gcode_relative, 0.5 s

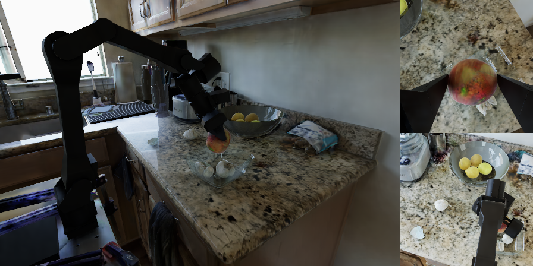R 407 -15 125, 45 -20 -87, -41 -91 0, 71. Camera 17 -476 360, 53 77 -36, 82 -58 -3

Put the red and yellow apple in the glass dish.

G91 G1 X0.9 Y0.0 Z-33.1 A0.0 B0.0 C0.0 S60.3
